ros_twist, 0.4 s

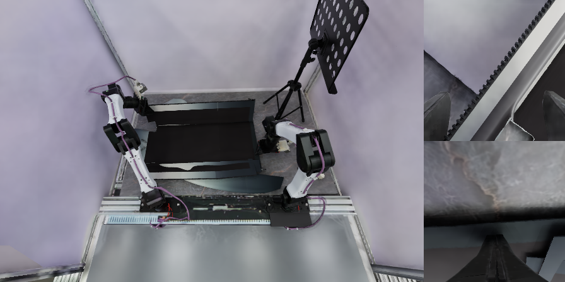R 269 -199 21, -7 7 -100, -100 -4 7, 0. L 505 404 136, 46 -69 -56, -76 -63 14, 59. Camera -174 23 944, 50 3 -87, 1 -100 -3

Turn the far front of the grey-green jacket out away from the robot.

right_twist: {linear: {x: -0.002, y: 0.001, z: 0.000}, angular: {x: 0.00, y: 0.00, z: 0.00}}
right_gripper: {position: 0.000}
left_twist: {linear: {x: 0.026, y: -0.004, z: -0.019}, angular: {x: -0.21, y: 0.19, z: 0.23}}
left_gripper: {position: 0.071}
